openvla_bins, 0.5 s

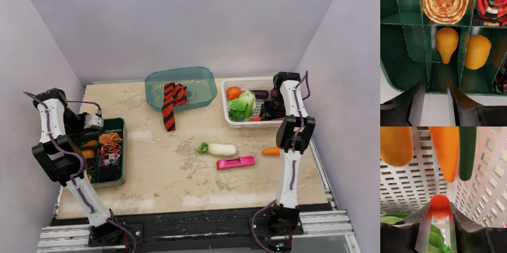R 347 -36 1083, -1 61 79, 2 79 -61, 25. L -474 32 976, 18 45 88, 14 87 -47, 32. Camera 961, -1 -51 -86

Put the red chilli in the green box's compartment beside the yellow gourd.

134 97 74 164 137 119 36 167 125 105 126 140 78 96
